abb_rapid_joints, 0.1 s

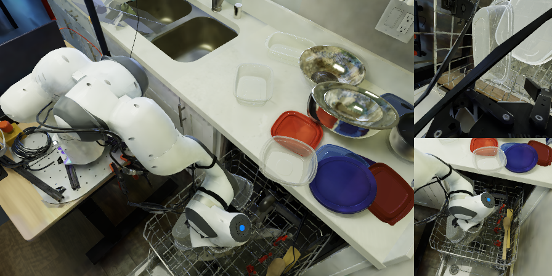R joints 8 50 1 -100 -1 127 90, 74 -527 -198, -7 39 -92, 17 -90 -39, 87. Camera -112 -733 812, 42 38 -82, 67 -74 0
MoveAbsJ [7.8,49.6,0.6,-99.6,-0.7,126.8,89.7], vmax, fine, tool0;
g_MoveTo 87.5;

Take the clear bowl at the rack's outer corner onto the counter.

MoveAbsJ [7.8,50.9,0.6,-99.8,-0.7,128.2,89.7], vmax, fine, tool0;
